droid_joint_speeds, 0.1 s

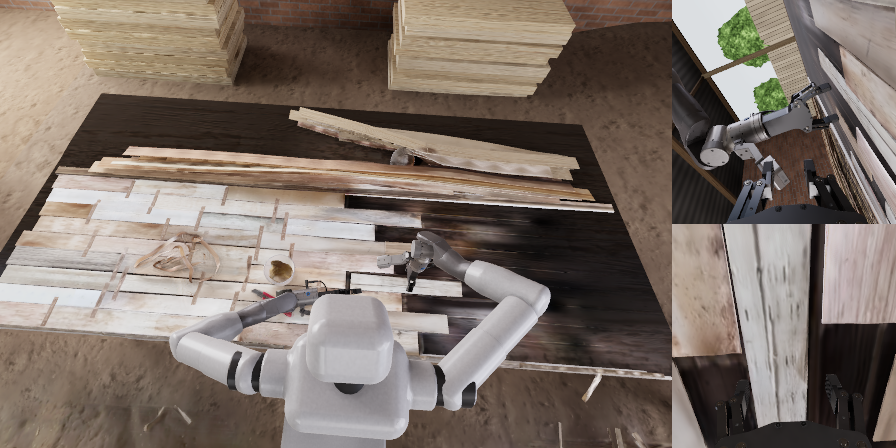R joints 97 46 -122 -95 29 40 53, 406 -233 39, 0 0 -100, 100 0 0, 72. L joints -23 51 68 -102 73 -15 30, 316 -35 119, 21 -98 0, 30 6 -95, 30. Camera -95 41 1256, 51 1 -86, 7 -100 2

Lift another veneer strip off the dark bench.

[-0.13, 0.04, 0.14, 0.00, -0.10, 0.04, 0.06, 0.00, 0.00, 0.00, 0.00, 0.00, 0.00, 0.00, 0.00, 0.59]
